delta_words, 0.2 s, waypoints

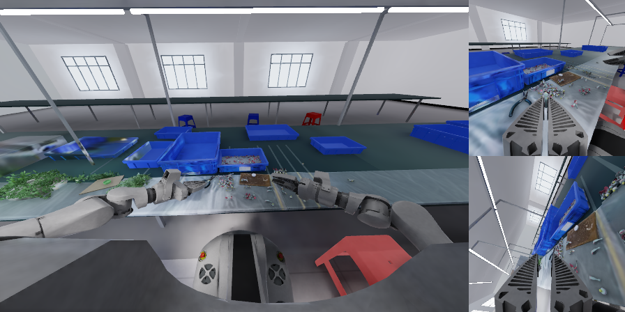R 189 414 488, -76 14 64, 31 93 18, 32. L -170 476 521, 62 40 67, 74 -4 -67, 8. Base. Camera 568, -1 51 86, 100 1 0

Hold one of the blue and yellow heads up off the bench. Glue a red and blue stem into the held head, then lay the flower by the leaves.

R tipaway 0 open 1 L left 47 down 10 away 6 tipnear 3 ccw 3 tipleft 4 close 8 B500500500
